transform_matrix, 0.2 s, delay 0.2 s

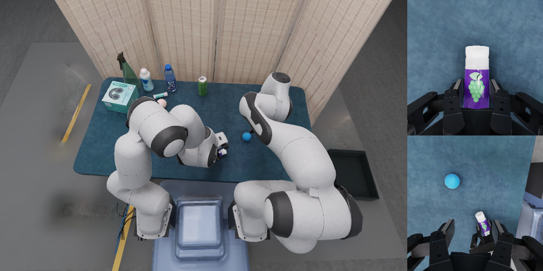R 344 -229 277, -3 12 -99, -100 1 3, 52. L 298 -72 22, 11 -24 -97, -91 -41 0, 39. Camera -194 1 1189, 46 0 -89, 2 -100 1
right matrix: -0.016 -0.999 -0.031 0.344 -0.993 0.013 0.115 -0.229 -0.115 0.033 -0.993 0.277; gripper: 0.052
left matrix: 0.396 -0.912 0.106 0.298 -0.881 -0.410 -0.235 -0.072 0.258 0.000 -0.966 0.022; gripper: 0.039

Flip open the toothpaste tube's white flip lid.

right matrix: 0.006 -1.000 -0.031 0.365 -0.974 -0.013 0.226 -0.200 -0.226 0.029 -0.974 0.264
left matrix: 0.395 -0.913 0.102 0.297 -0.882 -0.408 -0.234 -0.073 0.255 0.003 -0.967 0.023; gripper: 0.000
